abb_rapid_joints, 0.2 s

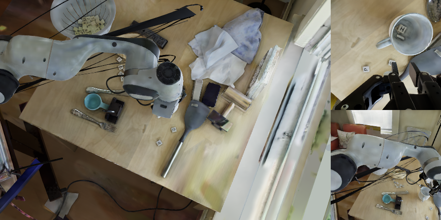R joints -7 58 -25 -56 23 111 56, 742 -268 161, 3 0 -100, 99 11 3, 24. Camera 572 -611 1395, 12 26 -96, 92 -39 1
MoveAbsJ [-6.6,57.9,-25.1,-55.9,23.0,111.0,56.1], vmax, fine, tool0;
g_MoveTo 24.4;

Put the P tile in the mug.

MoveAbsJ [-6.3,53.0,-25.8,-65.9,22.2,114.0,50.6], vmax, fine, tool0;
g_MoveTo 41.8;
